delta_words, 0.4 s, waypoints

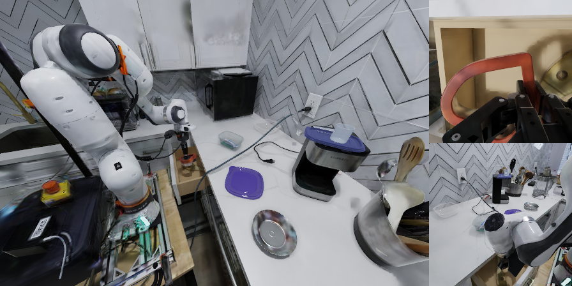R -190 562 651, 5 93 -35, -29 35 89, 13. Camera 515, -1 57 82, 100 2 0

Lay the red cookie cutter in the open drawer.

R left 1 down 64 near 6 tipaway 6 cw 1 tipleft 4 close 12
